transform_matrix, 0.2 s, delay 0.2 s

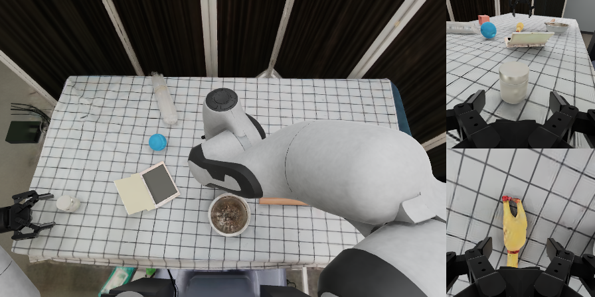R 493 15 72, -1 2 -100, -94 -34 0, 72. L 287 541 39, 35 -87 -34, -93 -38 2, 85. Camera 204 -8 830, 38 2 -92, 6 -100 1
right matrix: 0.341 -0.940 -0.009 0.493 -0.940 -0.341 0.017 0.015 -0.019 0.003 -1.000 0.072; gripper: 0.072
left matrix: 0.147 -0.926 0.348 0.287 -0.307 -0.377 -0.874 0.541 0.940 0.021 -0.340 0.039; gripper: 0.085

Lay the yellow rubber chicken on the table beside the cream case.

right matrix: 0.321 -0.947 -0.003 0.500 -0.947 -0.321 0.004 0.019 -0.005 0.001 -1.000 0.040
left matrix: 0.136 -0.917 0.375 0.301 -0.311 -0.399 -0.862 0.522 0.941 0.000 -0.340 0.025
